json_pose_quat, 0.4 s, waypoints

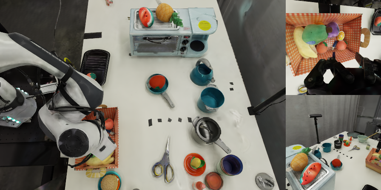R 414 -146 156, 0 39 -92, 4 92 39, 61. Camera 567 -390 919, 2 45 -89, 100 -5 0
{"arm": {"position": [0.414, -0.146, 0.156], "rotation": [0.004, -0.021, -0.979, -0.202], "gripper": 0.061}}

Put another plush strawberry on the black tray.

{"arm": {"position": [0.419, -0.097, 0.041], "rotation": [-0.005, -0.017, -0.983, -0.182]}}
